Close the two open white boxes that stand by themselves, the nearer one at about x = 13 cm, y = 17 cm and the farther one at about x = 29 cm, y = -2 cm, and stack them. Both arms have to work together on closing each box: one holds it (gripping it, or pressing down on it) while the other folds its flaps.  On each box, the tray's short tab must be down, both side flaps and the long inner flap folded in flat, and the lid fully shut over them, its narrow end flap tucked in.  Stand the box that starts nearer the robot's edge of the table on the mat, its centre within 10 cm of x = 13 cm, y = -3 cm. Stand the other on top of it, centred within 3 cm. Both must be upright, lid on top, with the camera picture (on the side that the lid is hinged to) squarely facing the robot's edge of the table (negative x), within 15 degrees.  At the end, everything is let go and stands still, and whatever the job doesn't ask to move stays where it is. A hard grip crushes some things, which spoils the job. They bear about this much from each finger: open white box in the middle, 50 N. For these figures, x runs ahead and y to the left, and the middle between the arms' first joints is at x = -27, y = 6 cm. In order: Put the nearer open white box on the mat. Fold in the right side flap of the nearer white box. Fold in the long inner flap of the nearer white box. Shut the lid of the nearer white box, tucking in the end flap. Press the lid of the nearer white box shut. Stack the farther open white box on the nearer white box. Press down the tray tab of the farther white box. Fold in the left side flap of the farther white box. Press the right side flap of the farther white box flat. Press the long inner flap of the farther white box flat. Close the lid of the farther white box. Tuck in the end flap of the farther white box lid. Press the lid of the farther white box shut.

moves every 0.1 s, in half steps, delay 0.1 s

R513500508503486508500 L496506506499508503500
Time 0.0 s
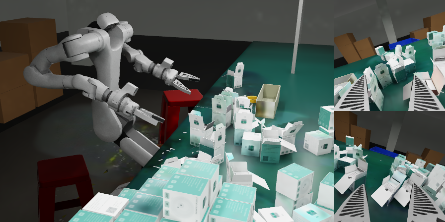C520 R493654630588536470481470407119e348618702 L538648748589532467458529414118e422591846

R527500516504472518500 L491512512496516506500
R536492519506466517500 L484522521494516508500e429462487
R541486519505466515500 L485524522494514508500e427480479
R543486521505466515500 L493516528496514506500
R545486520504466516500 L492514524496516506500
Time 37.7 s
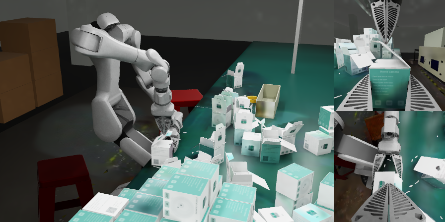C520 R498679658504595530599499488000e427569593 L495702662478508403402499522098e477645800

R557500499
R555506499
R561510499e553518513
R545510501e538520512
R511532502
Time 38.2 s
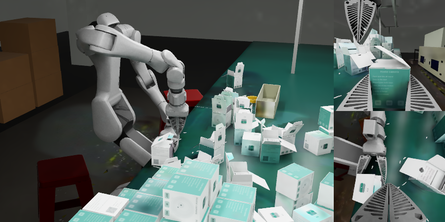C520 R513679658504595530599499488000e439570595 L495702662478508403402499522097e477645800

R499538504
R498538505
R499524503
R491508503
R486500503
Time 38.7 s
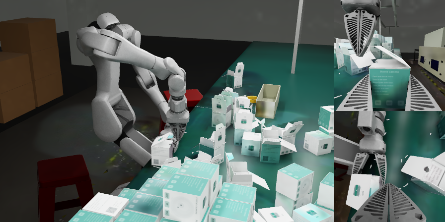C520 R513687659503595531599500488000e441574596 L495702662478508403402499522097e477645800

R485498501
R490496497
R492496496
R499496496
R499496496
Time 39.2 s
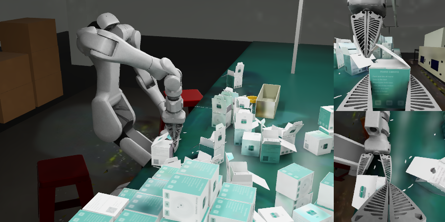C520 R508687660503595531599501489000e439574595 L495702662478508403402499522097e477645800

R496496495
R494496496
R499496496
R502498495e495508498
R502498495e497508499
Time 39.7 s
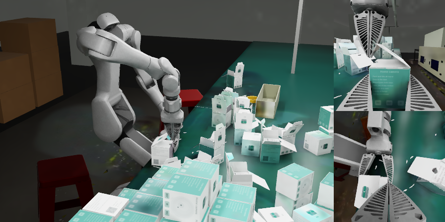C520 R507687660504595531599500489000e437574595 L495702662478508403402499522097e477645800

hold
hold
hold
hold
hold
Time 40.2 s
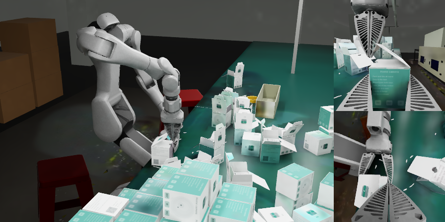C520 R507687660504595531599500488000e437575595 L495702662478507403402499522097e477645800

R500498500
R496498501
R496500499
R500500500
hold
hold
